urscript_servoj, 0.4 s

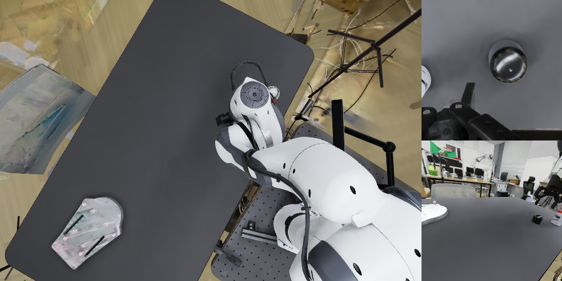R joints -6 3 -21 -151 6 156 4, 390 -201 110, 3 0 -100, 60 80 2, 87. Camera 364 1 1118, 5 -8 -100, -83 -56 0
servoj([-0.0988, 0.0485, -0.3740, -2.6319, 0.0963, 2.7189, 0.0709])
rq_move(1)

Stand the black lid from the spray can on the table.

servoj([-0.0805, 0.0476, -0.3956, -2.6199, 0.0630, 2.6849, 0.1057])
